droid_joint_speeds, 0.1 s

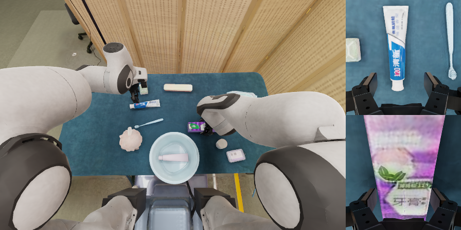R joints 3 17 1 -144 50 154 1, 439 -198 24, 0 34 -94, -100 -1 -1, 70. L joints -7 18 0 -118 0 136 30, 585 183 143, 0 0 -100, -99 -16 0, 62. Camera 189 -21 803, 39 0 -92, 0 -100 0

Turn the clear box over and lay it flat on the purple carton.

[0.01, -0.22, -0.10, -0.07, -0.22, -0.15, 0.16, 0.17, 0.00, 0.13, 0.00, 0.00, 0.01, 0.14, -0.01, 0.27]
